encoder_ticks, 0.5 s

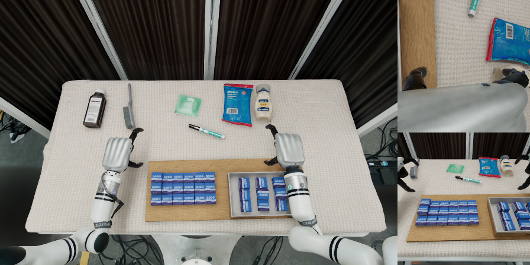R joints 32 -98 15 -76 -61 68 -26, 488 -236 99, 40 42 -81, 90 0 44, 106, tips -6 66 142, -12 161 137, -19 78 87, -34 80 74, -52 78 70. L joints -30 -105 -13 -66 72 71 21, 480 196 90, 41 -56 -72, 85 -4 52, 105, tips 9 67 142, 20 161 140, 24 79 86, 38 78 74, 53 77 64. Camera 198 -2 873, 40 0 -92, 1 -100 0
2407,935,2214,1180,1355,2822,1749,106,-6,66,142,-12,161,137,-19,78,87,-34,80,74,-52,78,70,1702,849,1898,1302,2867,2854,2291,105,9,67,142,20,161,140,24,79,86,38,78,74,53,77,64

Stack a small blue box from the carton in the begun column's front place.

2424,1017,2091,1193,1156,2817,1818,41,-4,93,124,-14,133,140,-19,78,87,-34,80,74,-52,78,70,1702,849,1898,1302,2867,2854,2291,105,9,67,142,20,161,140,24,79,86,38,78,74,53,77,64
